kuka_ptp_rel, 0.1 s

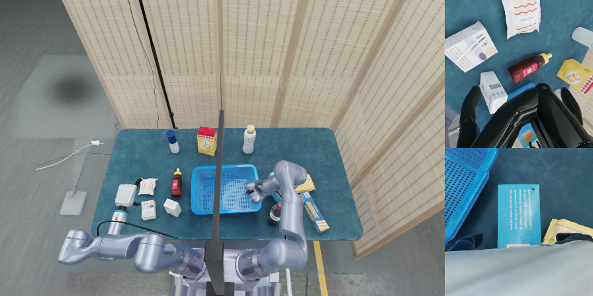R joints 91 -75 4 -103 60 88 -13, 410 -291 160, 40 25 -88, 54 -84 1, 91, tips -18 74 136, -25 151 141, -29 79 91, -40 82 72, -55 80 61. L joints -5 -66 -2 -91 88 86 5, 325 407 180, 43 -43 -79, 87 -4 50, 102, tips 21 69 138, 32 158 137, 32 78 86, 43 81 68, 57 78 58. Camera -175 -21 1325, 56 3 -83, 3 -100 -1

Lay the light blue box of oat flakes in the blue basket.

R: PTP_REL {A1 -0.09, A2 -0.31, A3 -0.05, A4 0.18, A5 -0.07, A6 -0.04, A7 0.18}
R: GRIP(46.5)
R: SET_thumb({thumb_x 2.2, thumb_y 9.5, thumb_z -7.5})
R: SET_index({index_x -1.5, index_y -13.1, index_z 0.9})
